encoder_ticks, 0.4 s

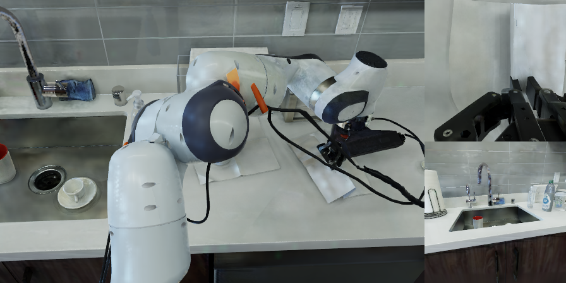R joints -11 43 -57 -97 42 118 -79, 363 -558 41, 0 0 -100, 6 100 0, 15. Camera -201 -6 862, 66 -23 -72, -33 -94 0
1924,2541,1400,948,2526,3387,1152,15

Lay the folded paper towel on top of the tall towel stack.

1936,2513,1375,964,2494,3349,1170,0
